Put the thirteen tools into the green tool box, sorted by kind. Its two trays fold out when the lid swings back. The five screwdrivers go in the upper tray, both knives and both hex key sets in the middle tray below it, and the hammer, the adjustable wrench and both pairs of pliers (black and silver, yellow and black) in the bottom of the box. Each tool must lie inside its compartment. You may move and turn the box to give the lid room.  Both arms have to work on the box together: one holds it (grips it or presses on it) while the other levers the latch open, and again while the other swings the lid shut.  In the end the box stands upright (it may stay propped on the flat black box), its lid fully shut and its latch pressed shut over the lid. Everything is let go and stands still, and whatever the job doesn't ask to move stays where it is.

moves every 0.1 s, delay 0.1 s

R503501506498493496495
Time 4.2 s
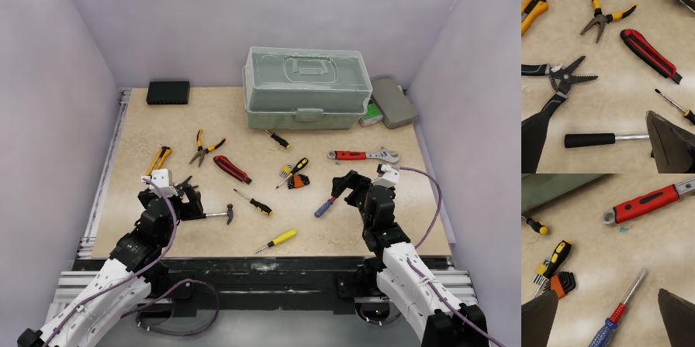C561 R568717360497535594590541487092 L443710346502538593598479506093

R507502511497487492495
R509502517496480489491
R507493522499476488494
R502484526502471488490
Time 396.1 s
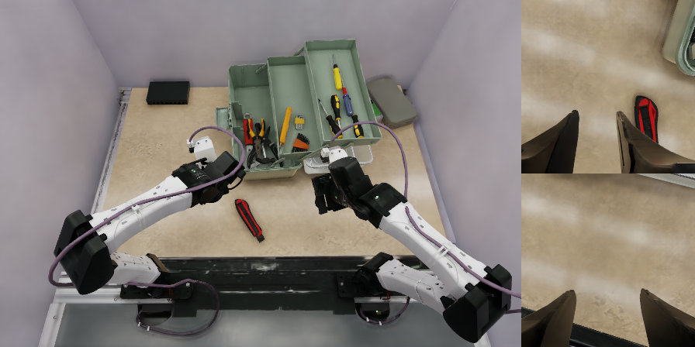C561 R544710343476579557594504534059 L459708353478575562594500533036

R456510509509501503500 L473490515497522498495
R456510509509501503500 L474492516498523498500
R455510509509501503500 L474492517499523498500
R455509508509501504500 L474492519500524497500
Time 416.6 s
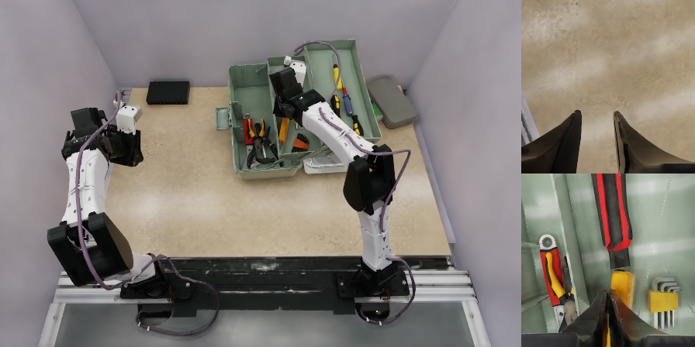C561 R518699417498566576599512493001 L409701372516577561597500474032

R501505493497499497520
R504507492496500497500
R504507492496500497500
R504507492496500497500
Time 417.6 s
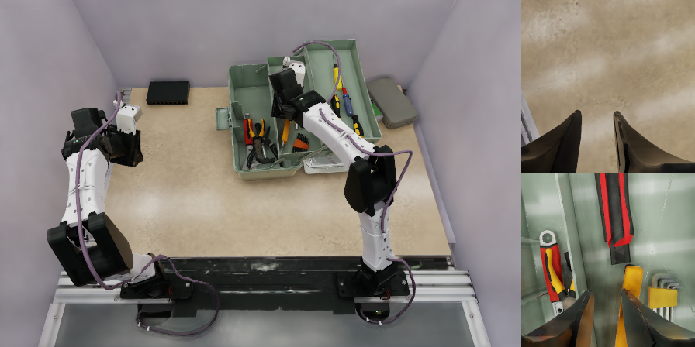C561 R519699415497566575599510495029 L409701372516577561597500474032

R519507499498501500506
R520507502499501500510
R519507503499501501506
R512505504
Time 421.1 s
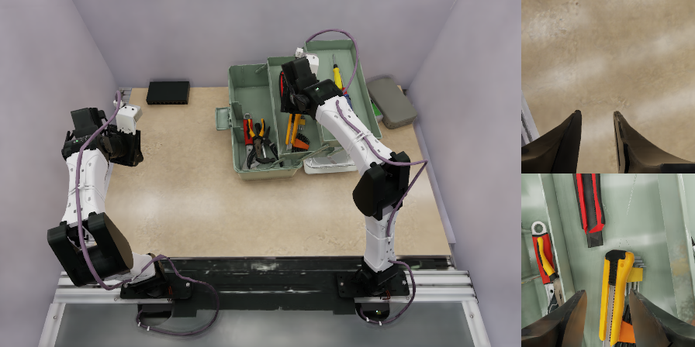C561 R526687406497570572599511494039 L409701372516577561597500474032

R493468460505499518500
R494476461504500519500
R496483462503500519494
R497488462502500520494
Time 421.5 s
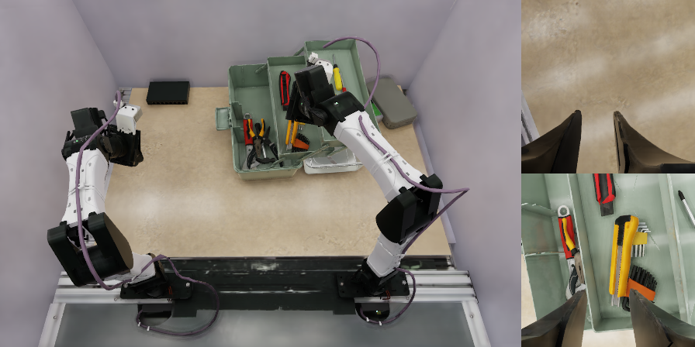C561 R527677392486565575596527495038 L409701372516577561597500474032

R498489463502499520495
R501489464502499522500
R504491464502499523500
R503494471501499521500
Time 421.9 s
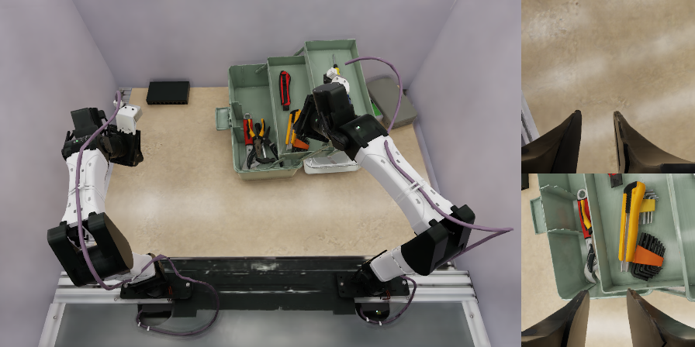C561 R529675377473561575590544497034 L409701372516577561597500474032

R509499475501500521495 L514505504504504498491
R514502478501501523495 L527510509508509495491
R513507483500500519500 L530511510509510495494
R516508484500500520500 L538508516513513494493
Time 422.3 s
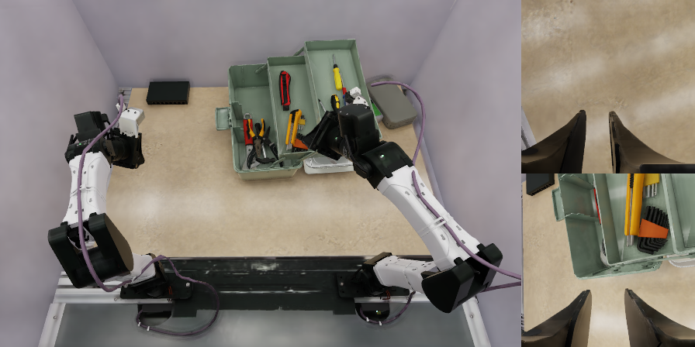C561 R536676366464555575580559495030 L413705371521577561595498470023

R517508487501499522500 L540503522517514493493
R516512490500499519500 L536501521516512493494
R519516491499498519500 L537500521516512493493
R518514494501497520500 L538499523517512493493
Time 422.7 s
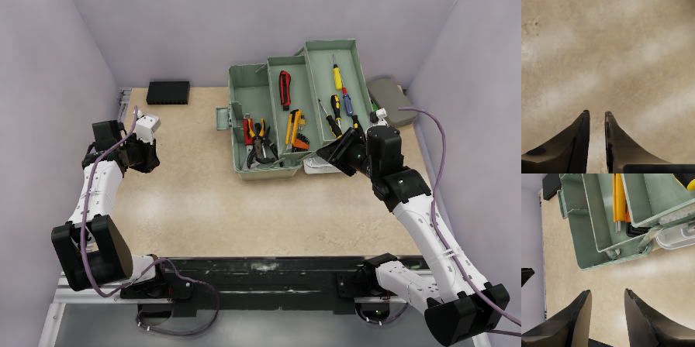C561 R544679361457548577569572494030 L422710375531569565591497459015

R520518496500497520500 L538500521516513493495
R522522498500497519500 L539501520516513492500
R521519500502495519500 L537499521516513492500
R523521502502495519500 L538502521516513492500
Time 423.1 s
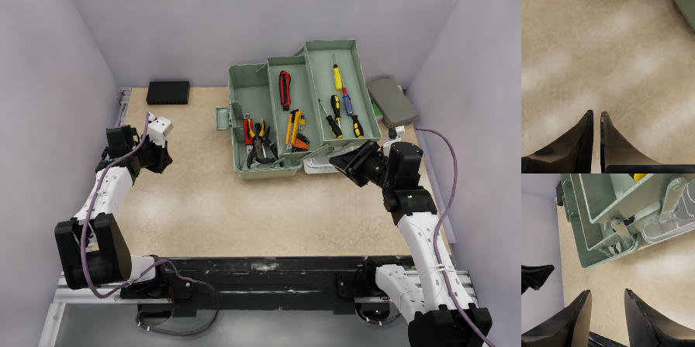C561 R554688360453541578555583490030 L432712378542560568586498449009

R525523504502495518500 L540506520515514492491
R524523506503495517500 L541507519514514492491
R524524508503495517500 L540506519514514492495
R515515506503494513500 L530500516512510493500
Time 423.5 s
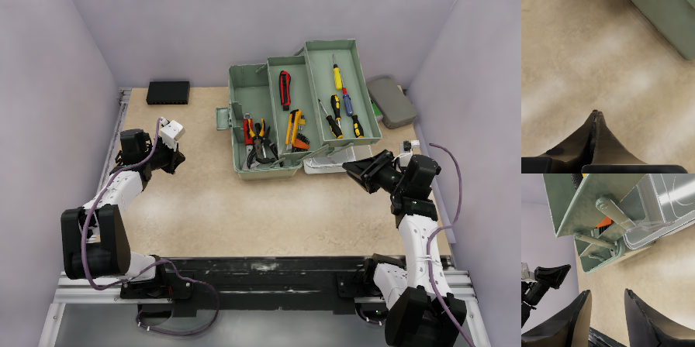C561 R564697361449534579541590488030 L442717382554550568579498439000

R516515507504495512500 L530500515512510493500
R518514509505495511500 L532500515513510493500
R527523511504497512500 L538504515514513492500
R521521508502498510500 L531504511510511494500
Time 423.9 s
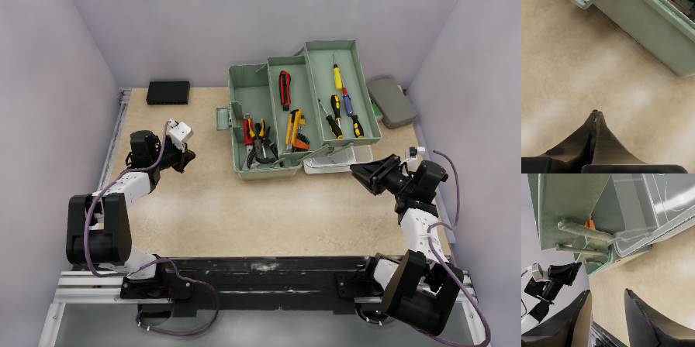C561 R571704364445528579531594488030 L450719386562542567573500432000

R519520508503498510500 L530502511511511493500
R519517510505497509500 L531499512513511493500
R525522513504498510500 L536502512513512493500
R521521509502499509500 L531505508510510494500
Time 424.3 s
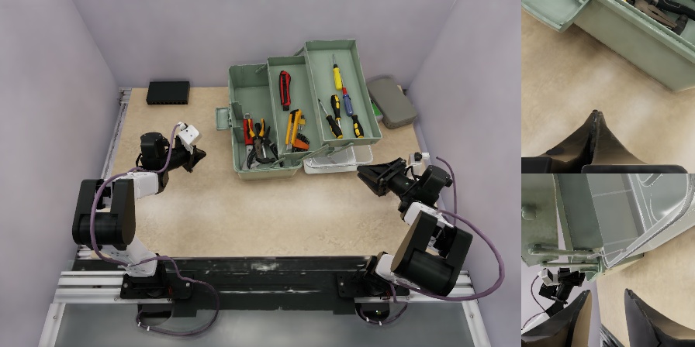C561 R578712367444524579521597486030 L457722389569533564567503426000

R517514508504499507500 L527501507510509494500
R514508508505498505500 L523497507510508495500
R514511507504498505500 L522497506509508495500
R514512506502499506500 L521499504507507496500
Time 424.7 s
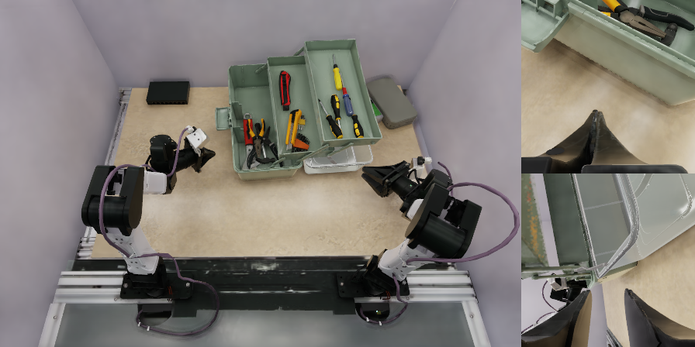C561 R582717369444520580515598487030 L463724390575527561562505422000

R513507507503499504500 L519498504507506496500
R512504507503499503500 L516496505506505496500
R511503507503498503500 L515497505506505496500
R510505505502498504500 L514497505505505497500
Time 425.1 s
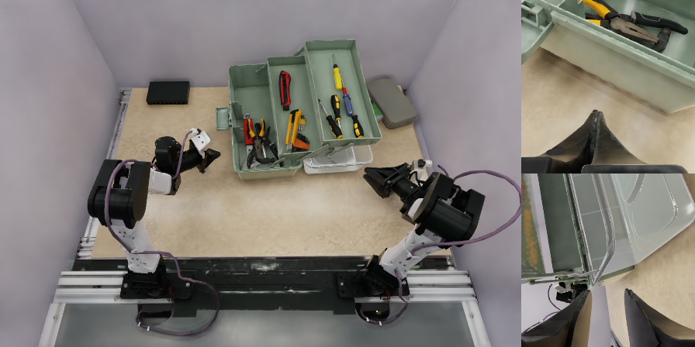C561 R584719371444517581513598488030 L466725391577523559559507420000

R510507504501499504500 L514496505505505497500
R509508504500499504500 L514495505505505497500
R508505503501499503500 L512493506505504497500
R506503503501498503500 L510493506505503497500
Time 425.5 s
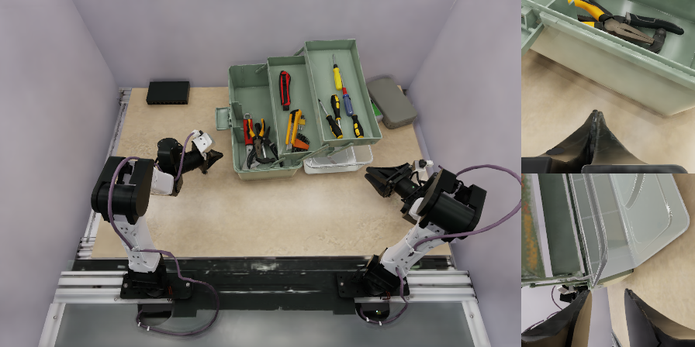C561 R586721372444516581511599488030 L468727391579522557557507418000

R505503501 L508492506504503498500
R504503500 L508492506504503498500
R504503500 L508493505503502498500
R504504500 L507493506503502498500
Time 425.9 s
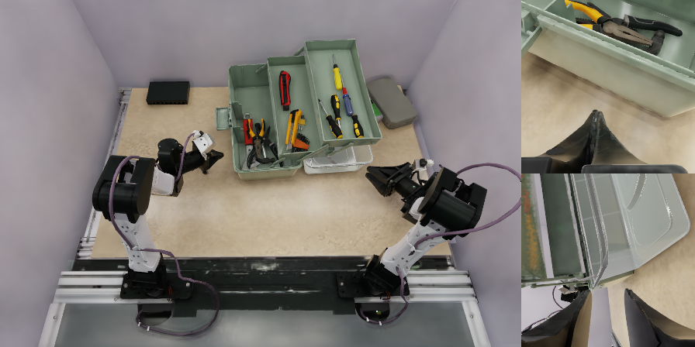C561 R587721373443514581510599490030 L469726391580521557557508418000

R503503500 L506494505503502499500
R501502500 L504495504
L502497502
hold
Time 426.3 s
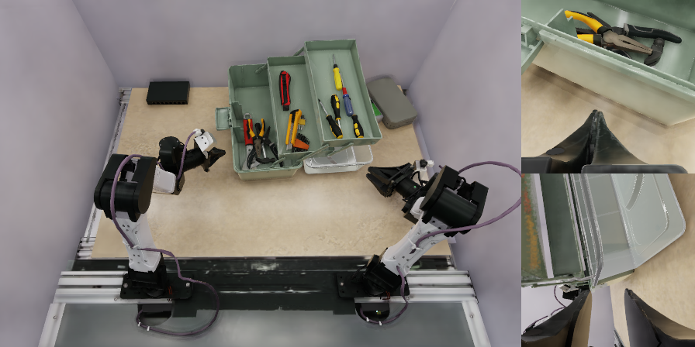C561 R587722373442514580508599489030 L470725393581518556555510417000

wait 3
R496499507499501499500 L507499501
R492497514 L513497501499501501500
R492497514 L513497502
R491498517 L511499503
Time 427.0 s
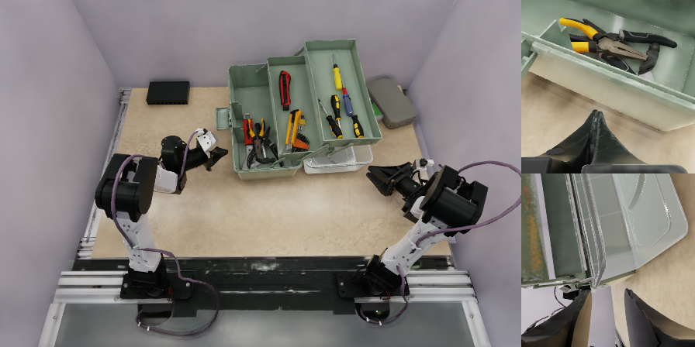C561 R586721374441514580508599489030 L474723392583517553552511415000

R493500516500503498500 L505501503497498501500
R495502515500504498500 L503503503497497501500
R495502514500504499500 L502503503497497501500
R495502513500503499500 L502504503497496501500
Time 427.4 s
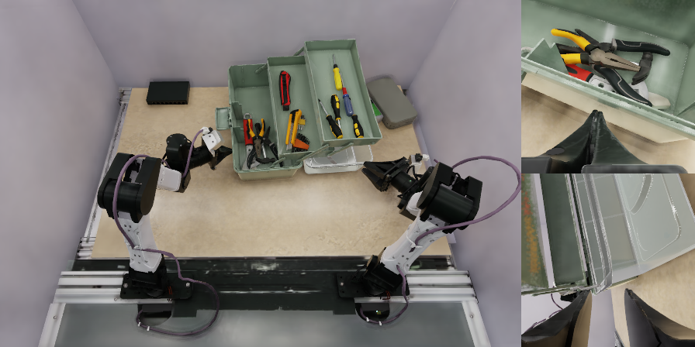C561 R584721377441514580509599489030 L477722392584517552551511415000

R495501513500503499500 L502505503497496501500
R497501512500503498500 L501505503497496501500
R499500509500503498500 L501505504498496501500
R500501507500503498500 L504504504498497501500
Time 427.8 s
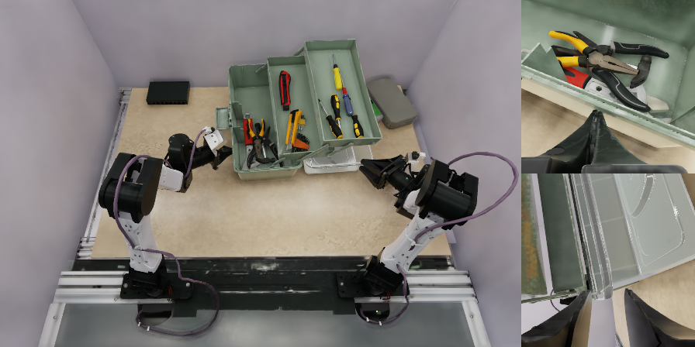C561 R582721380442514580509599489030 L478722393583517553552511415000

R500501505 L504504503498497501500
R500501504 L504503503498498501500
R499501504 L503502501
R499501504 L503501501
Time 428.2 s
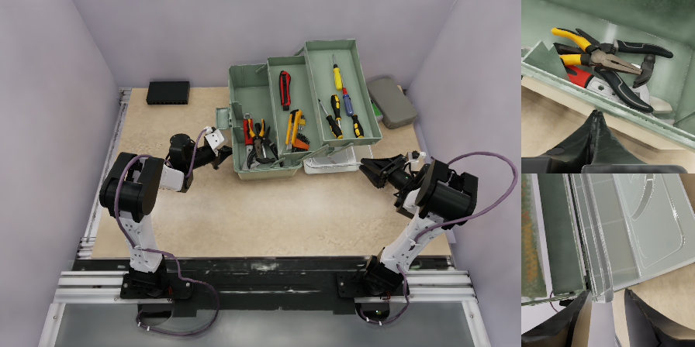C561 R583721380442514581509599489030 L478723393582518554553510416000

R499501503 L503501500
R500500502500501500470 L503501500
R501500501500501500470 L503501500
R501500501500500500481 L503500500
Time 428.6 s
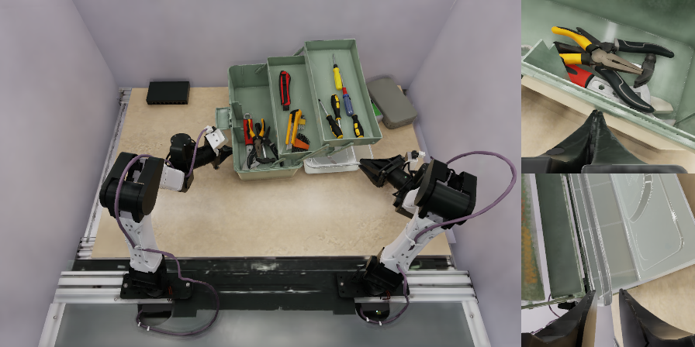C561 R582721381443515581507599487008 L478724393582519554554510416000

R500499501502500498493
R500499501502500498493
R501499501502500498493 L502499499
R500500501502500498493 L502499499
